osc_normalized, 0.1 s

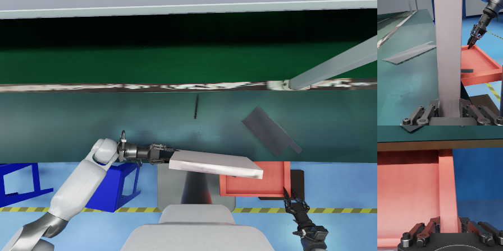R 18 -424 -39, 58 0 -81, -1 -100 0, 28. L 190 81 40, -9 -94 -33, -99 12 -7, 30. Camera 296 0 849, 2 4 -100, -1 -100 -4

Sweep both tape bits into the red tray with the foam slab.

[0.002, -0.007, 0.000, 0.000, 0.000, 0.000, 1.00, 0.020, -0.017, 0.040, 0.010, 0.008, -0.008, 1.00]
